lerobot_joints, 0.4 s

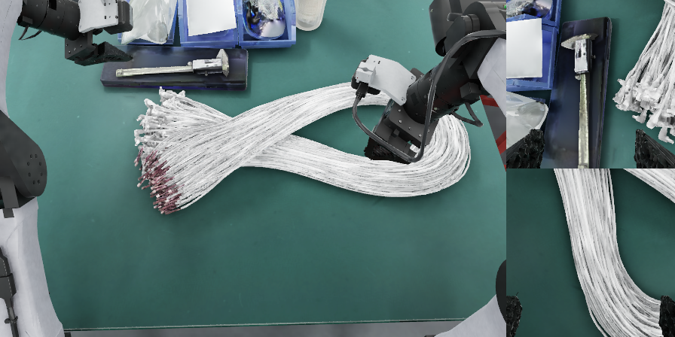R joints 0 98 92 -75 -15 -59, 345 -214 175, 14 27 -95, 87 -50 -1, 91. L joints 6 140 145 -77 41 92, 530 204 180, 30 -62 -73, -94 -5 -34, 59. Camera -2 -1 712, 47 -2 -88, -2 -100 1
{"right_j1.pos": 0.1, "right_j2.pos": 98.4, "right_j3.pos": 92.3, "right_j4.pos": -75.1, "right_j5.pos": -15.4, "right_j6.pos": -59.2, "right_grip.pos": 96, "left_j1.pos": 5.6, "left_j2.pos": 139.5, "left_j3.pos": 145.4, "left_j4.pos": -77.4, "left_j5.pos": 40.6, "left_j6.pos": 92.4, "left_grip.pos": 63}

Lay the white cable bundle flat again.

{"right_j1.pos": 0.1, "right_j2.pos": 98.4, "right_j3.pos": 92.3, "right_j4.pos": -75.1, "right_j5.pos": -15.4, "right_j6.pos": -59.2, "right_grip.pos": 95, "left_j1.pos": 5.8, "left_j2.pos": 139.6, "left_j3.pos": 145.6, "left_j4.pos": -77.8, "left_j5.pos": 40.8, "left_j6.pos": 92.5, "left_grip.pos": 63}
